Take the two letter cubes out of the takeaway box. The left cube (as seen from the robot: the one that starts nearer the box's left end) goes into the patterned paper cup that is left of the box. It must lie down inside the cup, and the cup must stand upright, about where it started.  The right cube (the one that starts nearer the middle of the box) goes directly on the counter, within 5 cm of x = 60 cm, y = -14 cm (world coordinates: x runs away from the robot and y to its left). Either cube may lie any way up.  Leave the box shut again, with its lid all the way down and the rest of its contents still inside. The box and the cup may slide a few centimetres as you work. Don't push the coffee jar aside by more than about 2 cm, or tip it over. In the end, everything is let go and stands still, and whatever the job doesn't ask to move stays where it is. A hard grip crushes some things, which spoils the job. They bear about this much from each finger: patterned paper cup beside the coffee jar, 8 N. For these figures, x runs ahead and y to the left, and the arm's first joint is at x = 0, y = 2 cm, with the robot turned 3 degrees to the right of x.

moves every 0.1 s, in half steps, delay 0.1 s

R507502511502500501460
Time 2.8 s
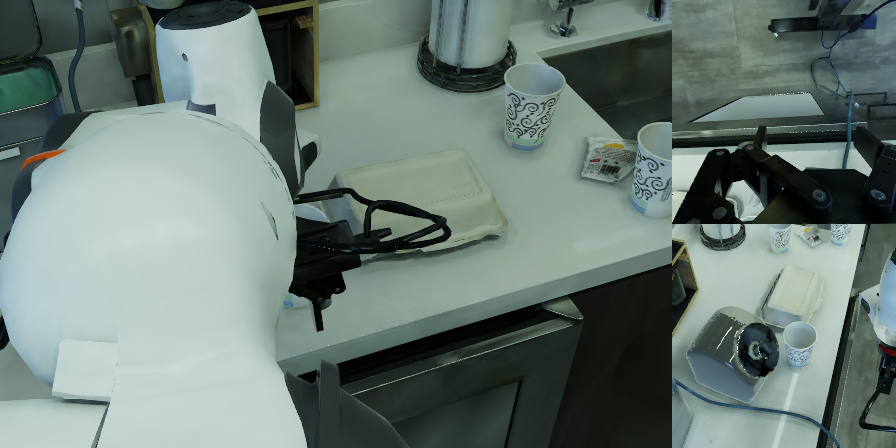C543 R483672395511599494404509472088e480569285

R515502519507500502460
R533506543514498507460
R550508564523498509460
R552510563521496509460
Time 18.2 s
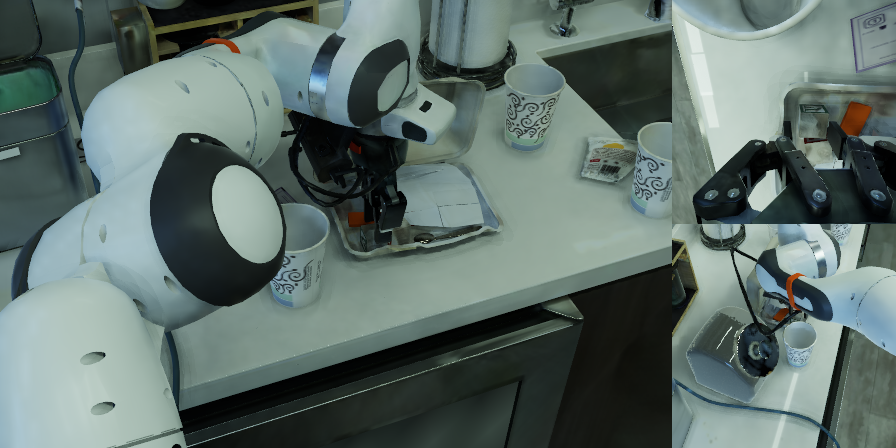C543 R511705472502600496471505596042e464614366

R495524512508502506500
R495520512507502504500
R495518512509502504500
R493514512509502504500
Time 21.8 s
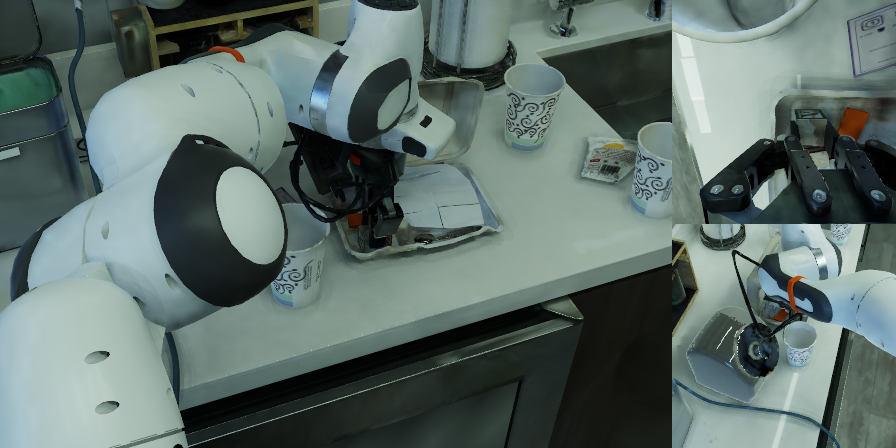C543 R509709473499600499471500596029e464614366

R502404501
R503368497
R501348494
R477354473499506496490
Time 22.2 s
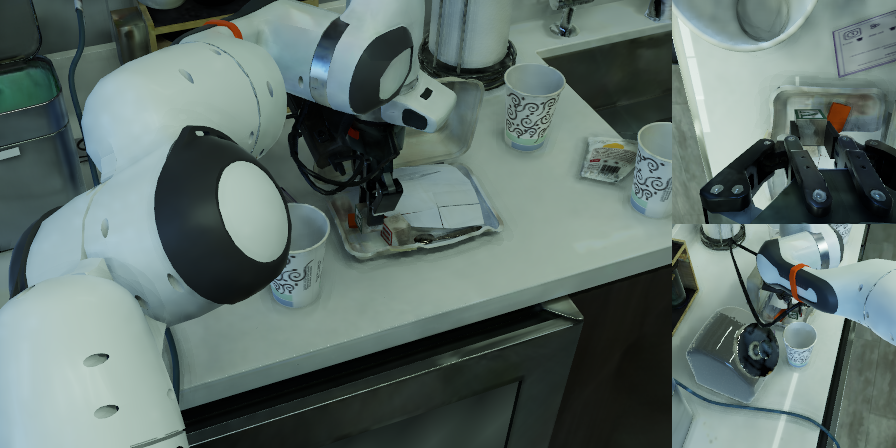C543 R508697474498600500469500595029e465610364

R454370454499506496490
R435416437499506494490
R422456426499506494490
R423486420497506497490
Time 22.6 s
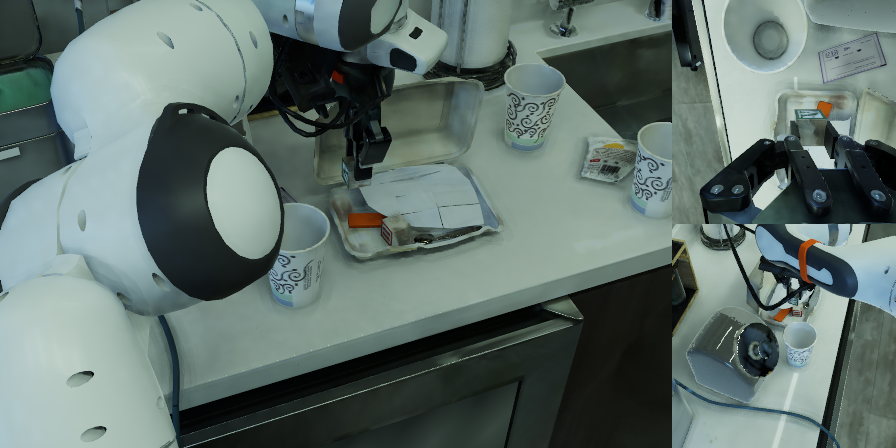C543 R504678471498600500469499595029e464601358

R448502437499506496490
R462504445503506497490
R474504453505506497490
R478500458505506495490
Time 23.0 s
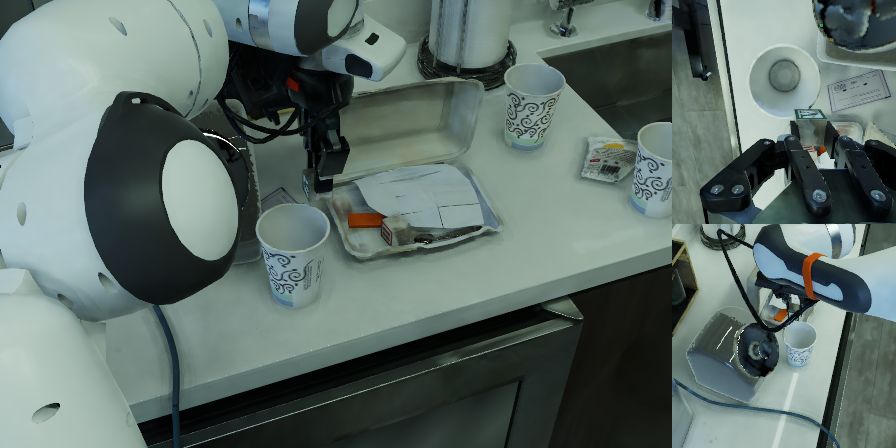C543 R492676462498600497469502595029e458593350

R478498462505506495490
R480496470505506495490
R486496477507506496490
R496498484507506496490
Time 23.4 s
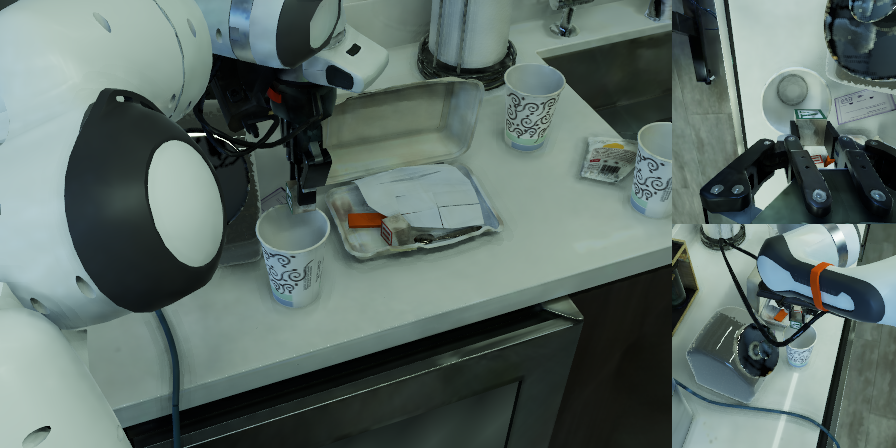C543 R487676457498600497469503595029e456589345

R499498486507506494490
R501496487505506495490
R499496488507506494490
R497496488507506494490
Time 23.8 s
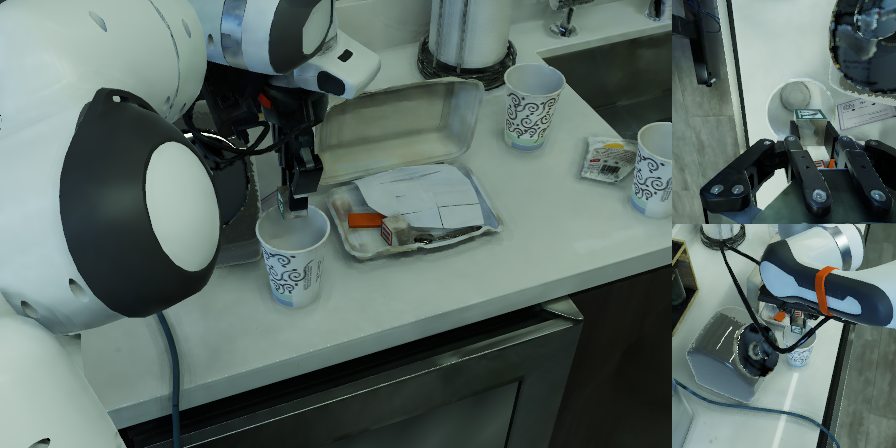C543 R485677455498600497469502595029e456587342

R500496490507506494490
R502496493507506494490
R508496498507506494490
R510496500507506494490
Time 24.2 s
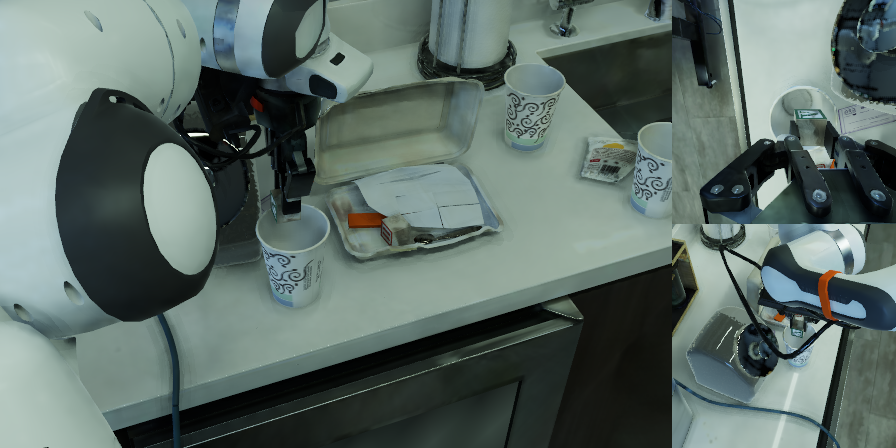C543 R483677453498600497469502595029e456586340

R513496501507506494490
R513496503507506494490
R508496500505504495490
R504496499
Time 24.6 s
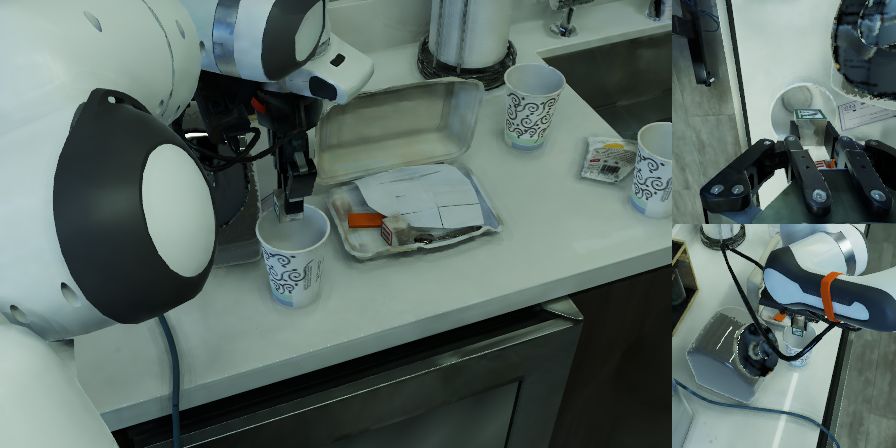C543 R484676453499600498471501596029e455585340

hold
hold
hold
hold
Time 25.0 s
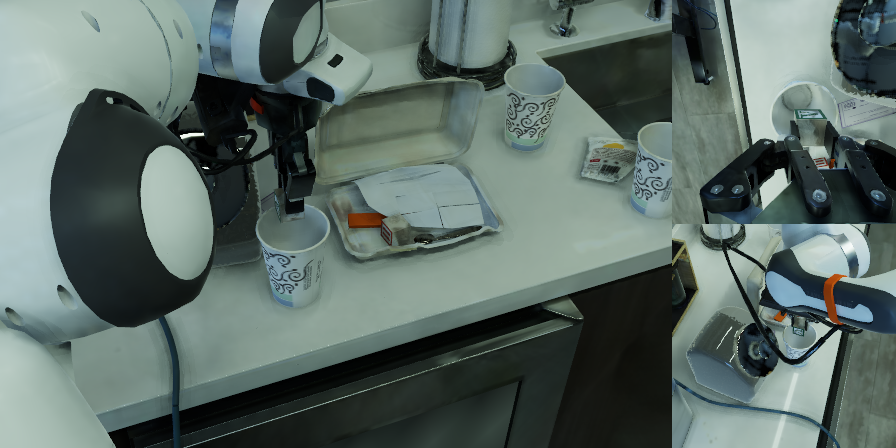C543 R484676453500600500472500596029e455584338

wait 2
R499514504
R499528504
R498552507
R496572509
R497580511
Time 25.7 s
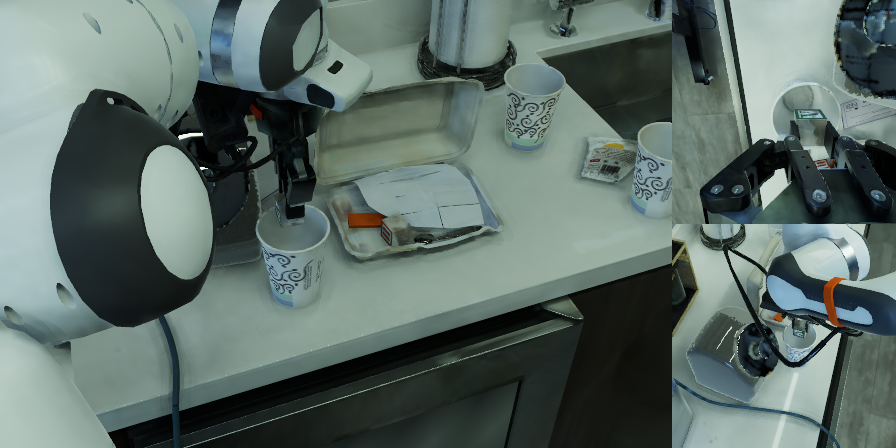C543 R484679452501600500472500596029e455585339

R499582513
R501570512
R503560512
R503546512
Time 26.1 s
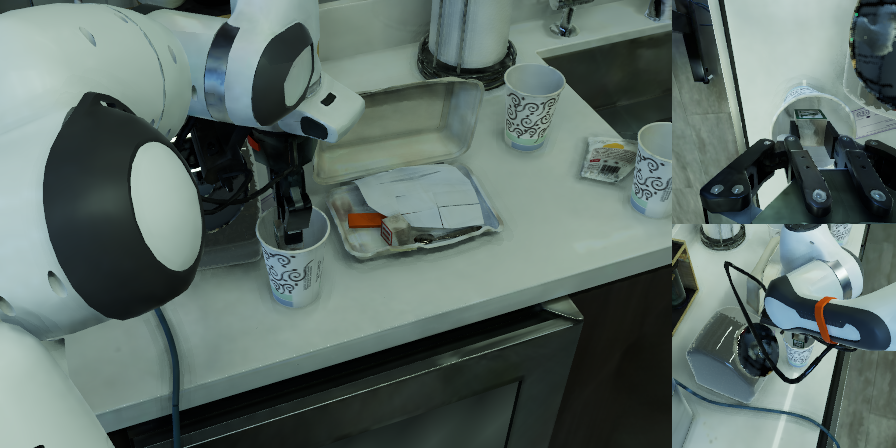C543 R483688452503600499472502596029e453587341

R503538512501498506490
R503532512502498508490
R503528512502498508490
R503522512501498506514
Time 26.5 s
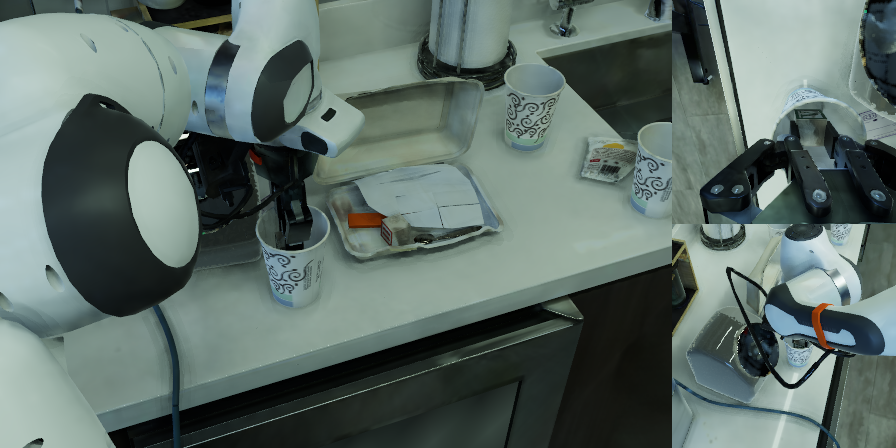C543 R484692451503600499473502596029e453588342

R501518512501496506508
R499516513501496506508
R499516513501496506500
R501516512501496506500
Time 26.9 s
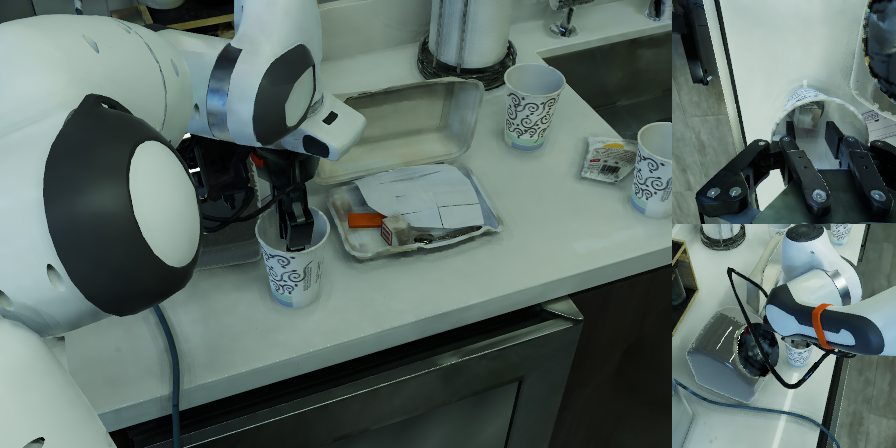C543 R484693451502600499473501596037e453588342

R503514512
R504510509
R502504510
R498498509
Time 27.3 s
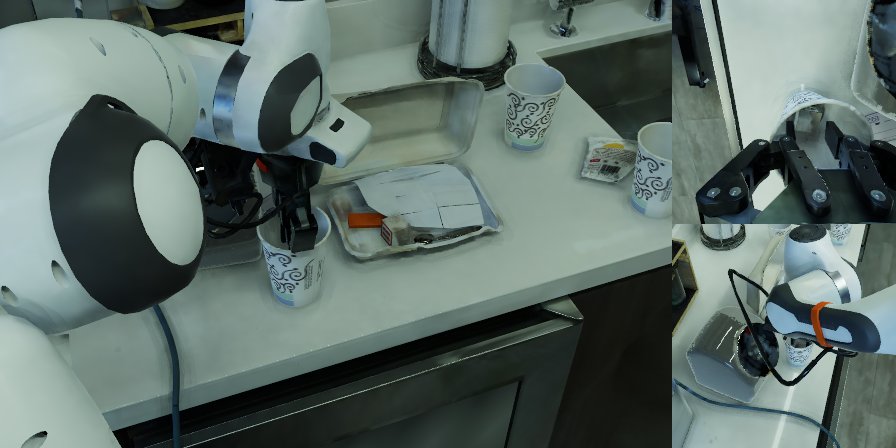C543 R484695452500600500472500596037e453589343

R498496507
R497496503
R500484498
R499472496
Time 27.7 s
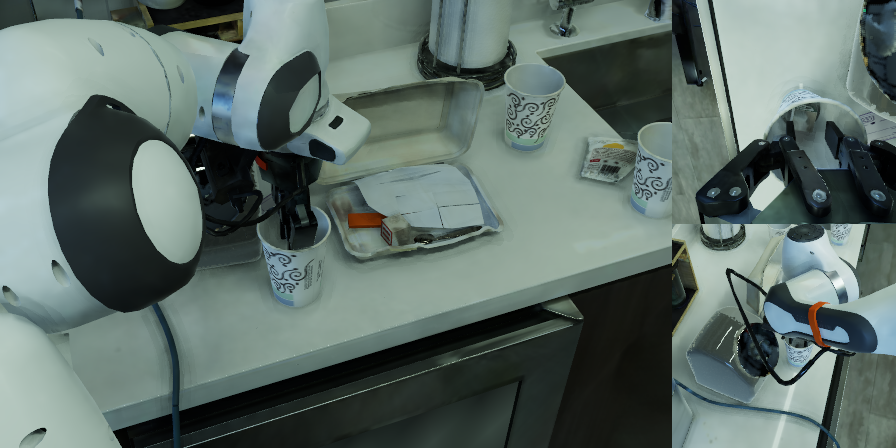C543 R484695453500600500471500596037e453589344

R501434494
R502400489
R522394499496496501505
R543402508496492499505
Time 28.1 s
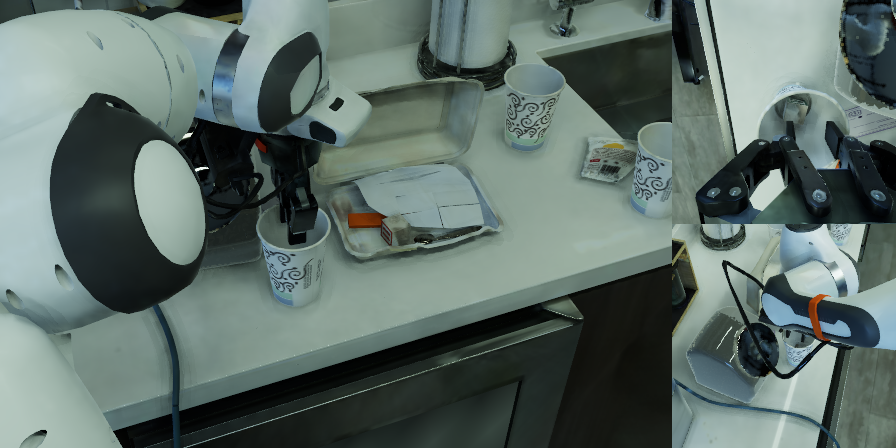C543 R484688456500600502470498595037e454589344

R552428512494490499500
R571462520493486498500
R577490531493482496500
R582510540492480494500
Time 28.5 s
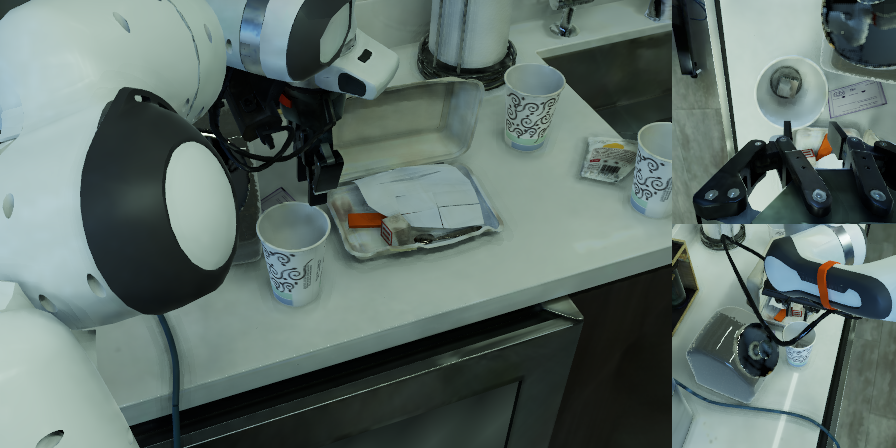C543 R490677459498600503466496594042e458588344

R561516532493484496500
R556526538493486496500
R555530540493486498500
R558532546494484499500
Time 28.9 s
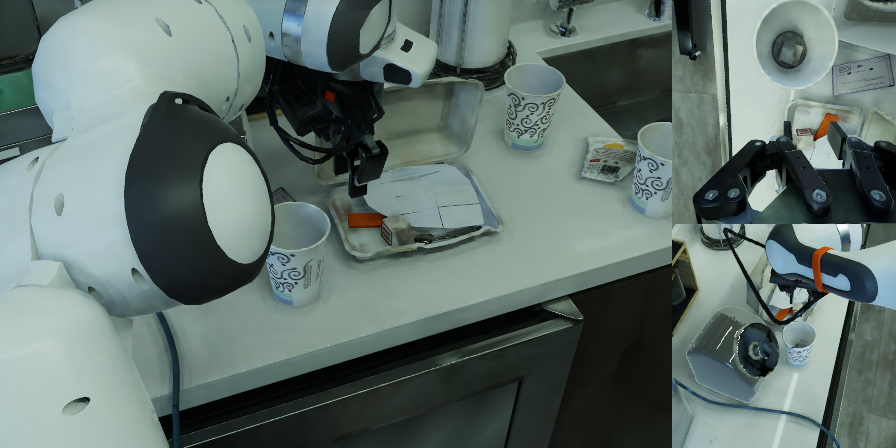C543 R502680466500600502458498591042e463594352

R548526536494488499500
R545528532494492499500
R533528527496496499500
R526526524
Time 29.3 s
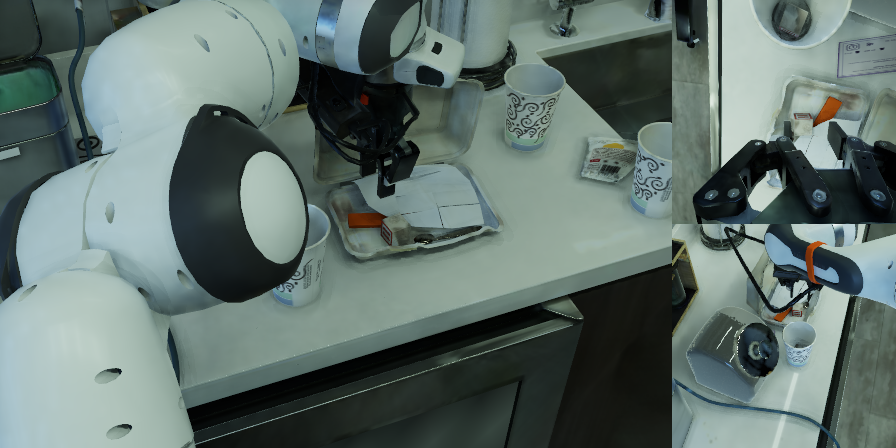C543 R510684471500600501453499588042e467601359

R521524520
R518520514
R513514511
R508506506
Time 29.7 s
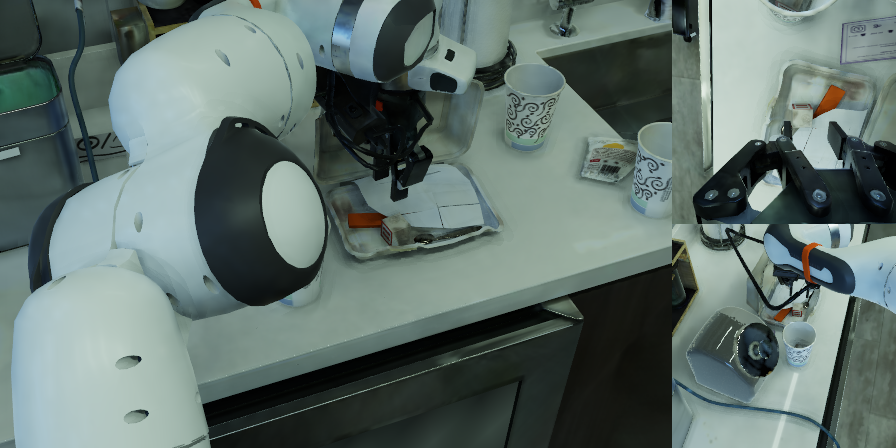C543 R515689475500600502452499588042e471607363

R505504503
R504504501
R504506501
R507508502
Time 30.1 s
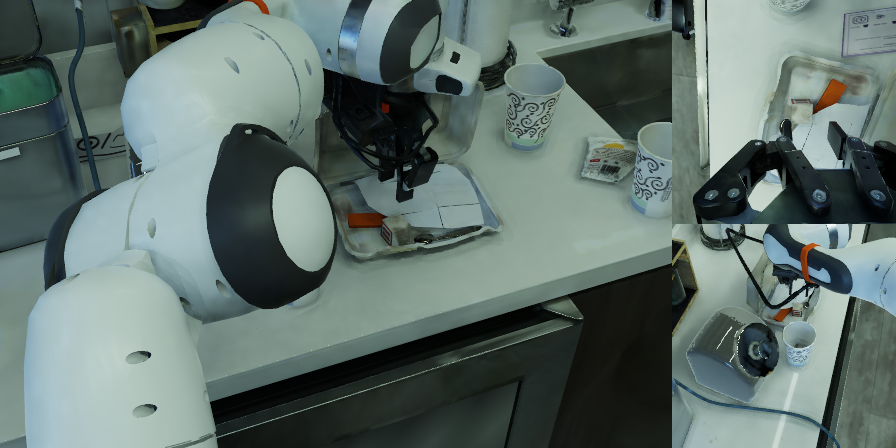C543 R516691477500600502452499588042e472609364

R504508501
R501504498
R499500496
R495496495
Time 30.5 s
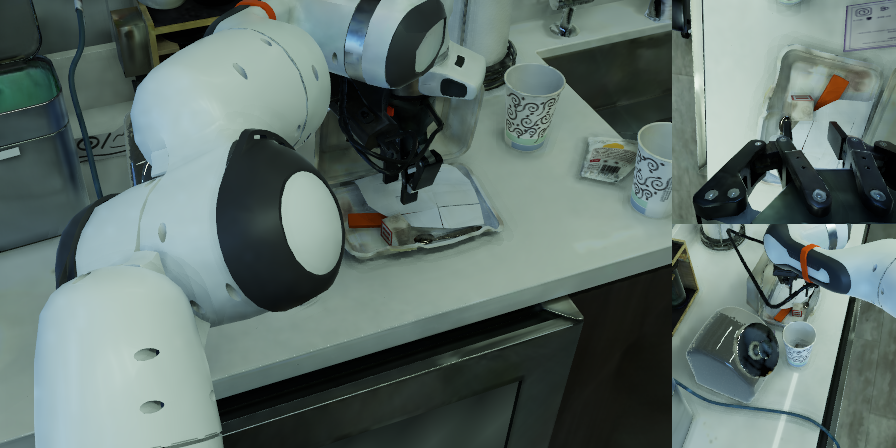C543 R518693478500600502452499588042e473611365

R494494493
R494494493
R494494491
R496496493
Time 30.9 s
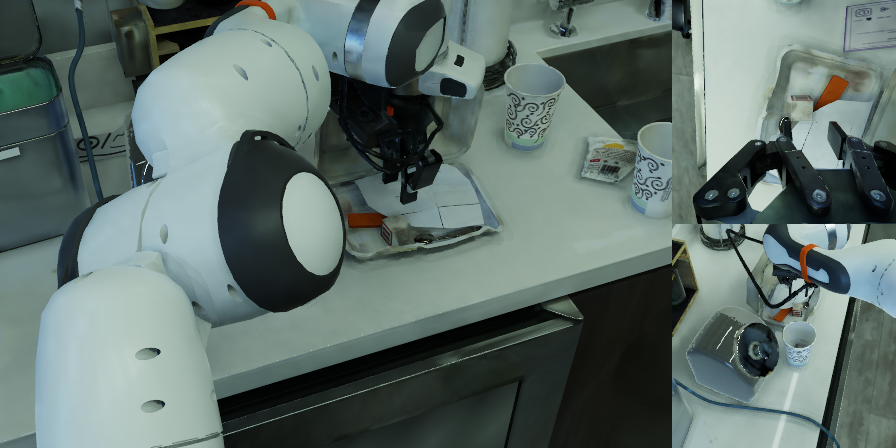C543 R517693478500600501452499588042e474611366

R499498494
R501498496
hold
hold
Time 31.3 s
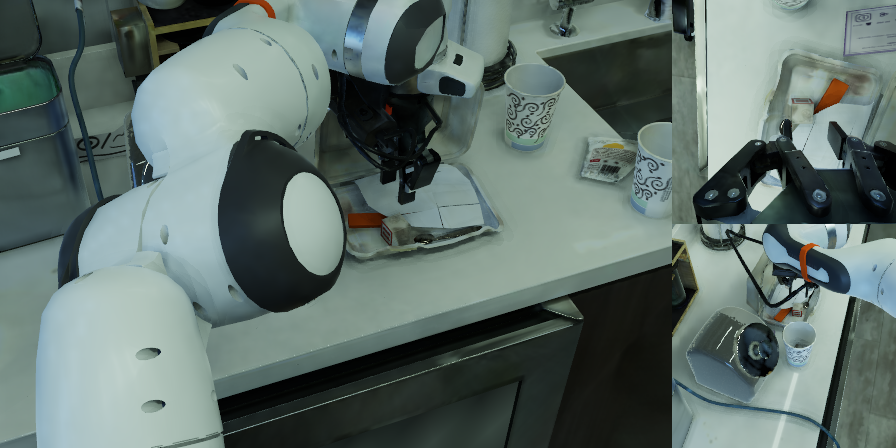C543 R517692477499600500452500588042e474612366

hold
R500522500
R498544500500502498500
R496562501
R495568503
R496564507502504500500
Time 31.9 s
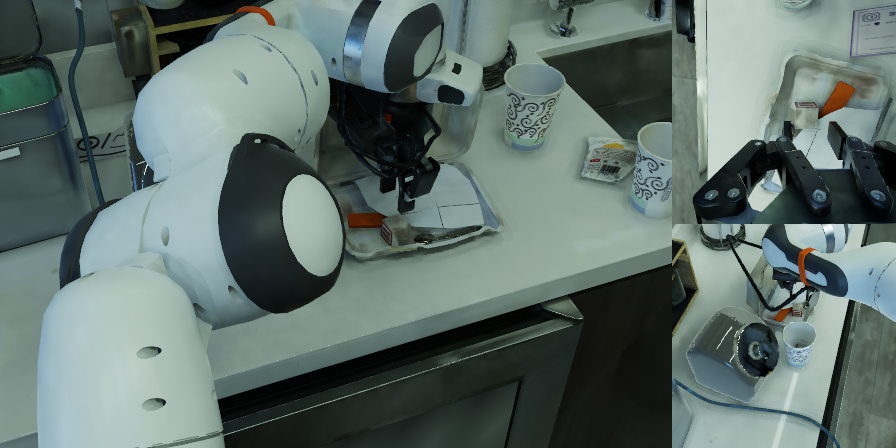C543 R517697476500600498452502588042e473613367

R498546509504504499500
R498536509506504501500
R498528511506504501500
R498526509506504501500
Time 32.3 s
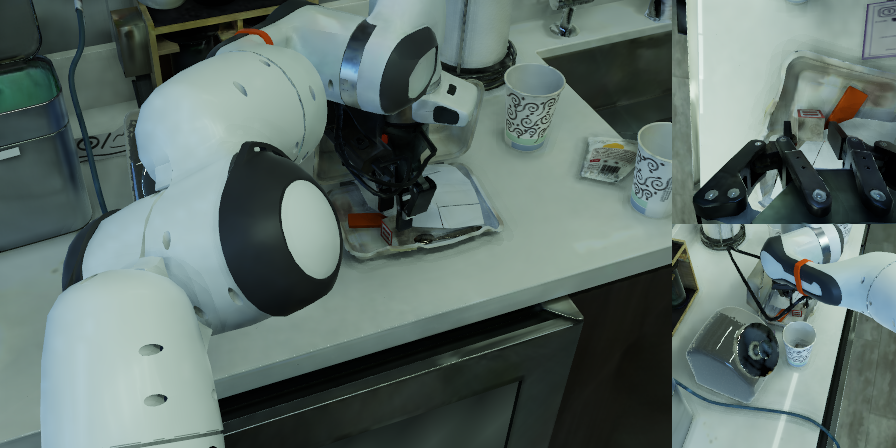C543 R516704476500600496452503587042e473616368

R498524509506504501500
R498526509506504501500
R498526507506504501500
R498524507506504501500
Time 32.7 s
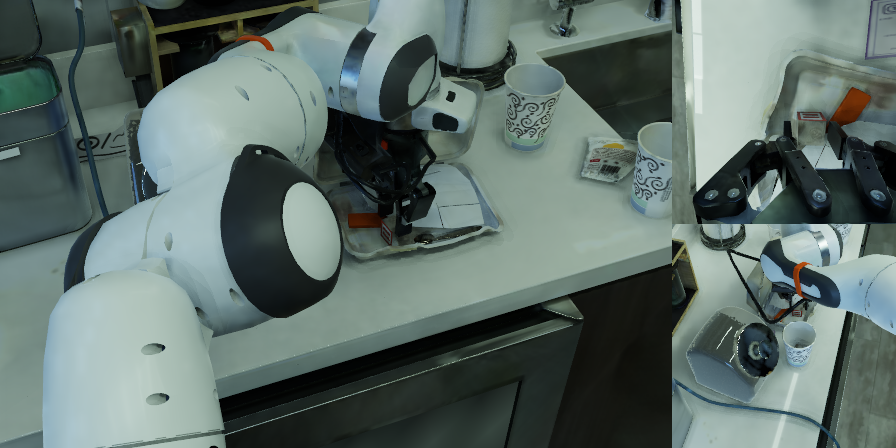C543 R517706476500600496452503587042e473617368

R498522507506504501500
R498520507506504501500
R498514507506504501500
R498512507506504501500
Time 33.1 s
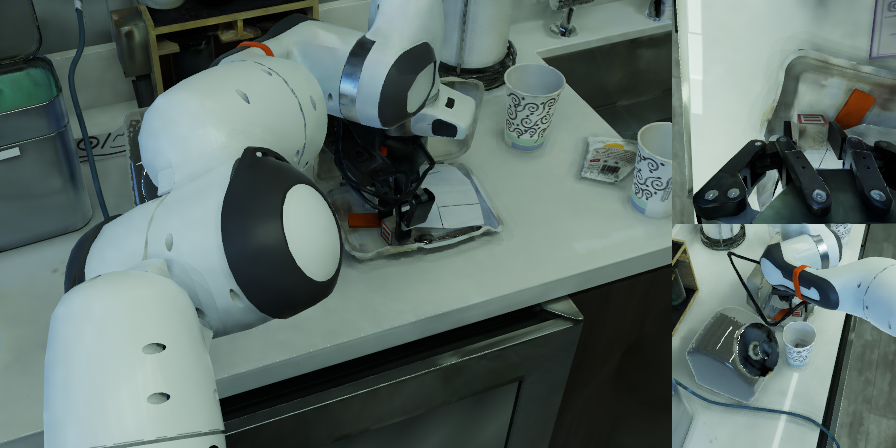C543 R517708476501600496452503588042e473618369

R498508507506504501500
R498508507506504501500
R498508507506504501500
R497508505506504501500
